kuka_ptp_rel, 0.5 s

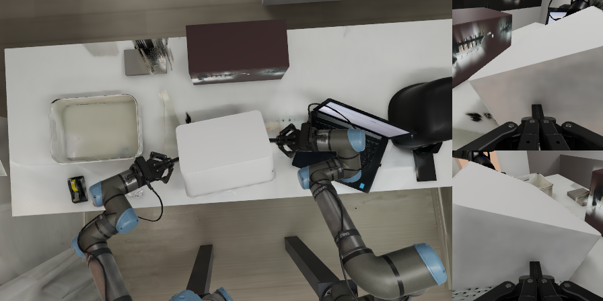R joints -78 -126 -93 -21 146 -45, 682 -69 189, 12 88 -46, 97 -21 -15, 0. L joints -57 -112 -101 -79 31 105, 644 290 189, 30 -84 -46, -90 -41 15, 0. Camera 611 111 1552, 4 -1 -100, -9 -100 0

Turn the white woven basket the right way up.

R: PTP_REL {A1 -0.05, A2 0.81, A3 0.38, A4 -0.62, A5 0.80, A6 20.92}
R: GRIP(0.4)
L: PTP_REL {A1 0.01, A2 0.67, A3 1.58, A4 -3.68, A5 0.19, A6 -19.01}
